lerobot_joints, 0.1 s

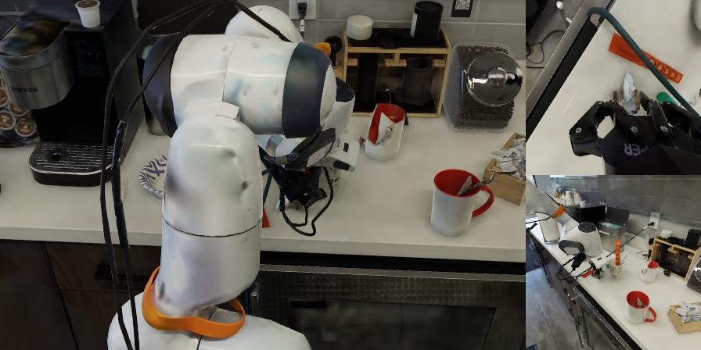R joints -10 13 2 -131 34 154 12, 580 -65 24, 26 21 -94, 73 59 34, 48. Camera -465 -130 901, 78 10 -62, 11 -99 -2
{"j1.pos": -10.5, "j2.pos": 13.2, "j3.pos": 1.9, "j4.pos": -130.6, "j5.pos": 34.0, "j6.pos": 154.4, "j7.pos": 11.7, "grip.pos": 55}

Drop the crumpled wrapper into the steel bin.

{"j1.pos": -10.6, "j2.pos": 14.2, "j3.pos": 2.3, "j4.pos": -129.3, "j5.pos": 34.1, "j6.pos": 154.5, "j7.pos": 11.4, "grip.pos": 8}
